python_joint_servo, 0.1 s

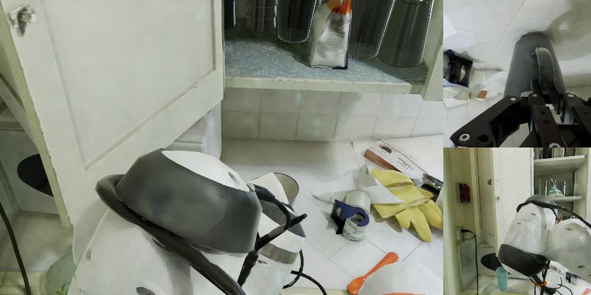R joints -105 -53 109 -156 2 190 80, 475 -171 99, 35 -68 -65, 89 46 0, 17. Camera -36 308 802, 64 -46 -61, -58 -81 0
arm.servo_j([-1.837, -0.930, 1.908, -2.727, 0.038, 3.324, 1.402])
arm.gripper.move(0.017)

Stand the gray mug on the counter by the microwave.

arm.servo_j([-1.877, -0.975, 1.943, -2.734, 0.055, 3.357, 1.432])
arm.gripper.move(0.000)
